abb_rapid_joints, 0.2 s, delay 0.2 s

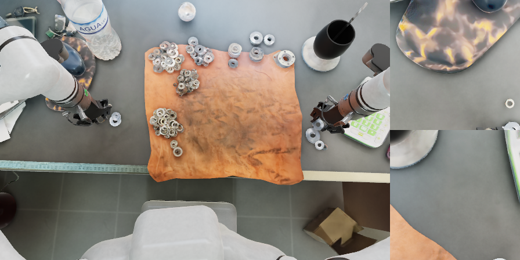R joints 44 46 -112 -88 -84 -97 255, 314 -345 37, 1 0 -100, -70 -71 0, 29. L joints -67 -58 124 89 82 97 -261, 331 221 33, 0 0 -100, 49 -87 0, 18. Camera 145 -6 716, 22 -2 -98, -1 -100 2
T_ROB_R: MoveAbsJ [43.8,46.0,-112.5,-87.5,-83.6,-97.5,254.9], vmax, fine, tool0;
T_ROB_R: g_MoveTo 29.4;
T_ROB_L: MoveAbsJ [-67.3,-58.2,123.9,88.9,82.3,97.0,-261.0], vmax, fine, tool0;
T_ROB_L: g_MoveTo 17.6;

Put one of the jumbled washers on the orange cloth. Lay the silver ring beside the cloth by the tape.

T_ROB_R: MoveAbsJ [55.7,54.8,-116.8,-78.4,-87.5,-100.0,240.3], vmax, fine, tool0;
T_ROB_R: g_MoveTo 25.3;
T_ROB_L: MoveAbsJ [-58.1,-50.2,120.1,103.4,79.4,94.4,-264.7], vmax, fine, tool0;
T_ROB_L: g_MoveTo 14.0;
